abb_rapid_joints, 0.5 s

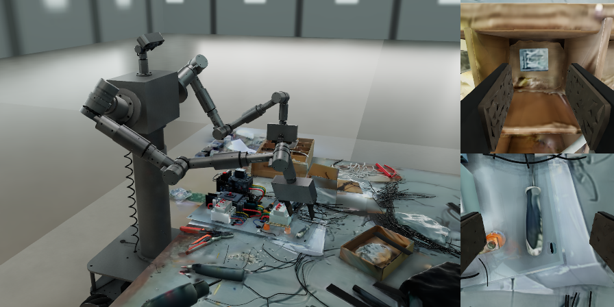R joints 155 -97 -65 -41 14 86 -70, 698 -177 102, 21 30 -93, 96 -24 14, 78. L joints 50 107 -109 -91 -11 121 73, 479 396 107, 2 -17 -99, -100 -6 -1, 39. Camera 937 -1615 865, -32 88 -34, 94 34 0
T_ROB_R: MoveAbsJ [154.6,-96.8,-64.7,-41.3,14.4,85.9,-70.2], vmax, fine, tool0;
T_ROB_R: g_MoveTo 78.0;
T_ROB_L: MoveAbsJ [49.9,106.8,-108.6,-91.0,-10.7,121.4,73.4], vmax, fine, tool0;
T_ROB_L: g_MoveTo 38.9;

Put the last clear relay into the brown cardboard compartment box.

T_ROB_L: MoveAbsJ [47.3,105.7,-109.1,-92.6,-11.7,125.7,72.4], vmax, fine, tool0;
T_ROB_L: g_MoveTo 78.0;
